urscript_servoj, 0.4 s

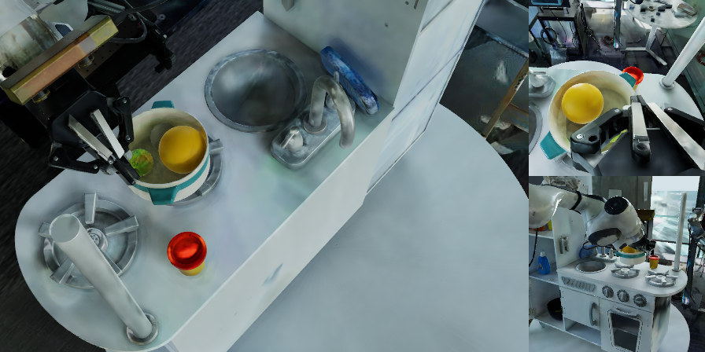R joints -28 4 5 -107 43 154 121, 693 -278 119, 78 0 -62, 1 -100 2, 5. Camera 1051 -420 792, -30 34 -89, 75 67 0
servoj([-0.4962, 0.0711, 0.0787, -1.8733, 0.7532, 2.6857, 2.1132])
rq_move(241)

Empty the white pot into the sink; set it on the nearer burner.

servoj([-0.4955, 0.0541, 0.0719, -1.8737, 0.6993, 2.6518, 2.1914])
rq_move(254)
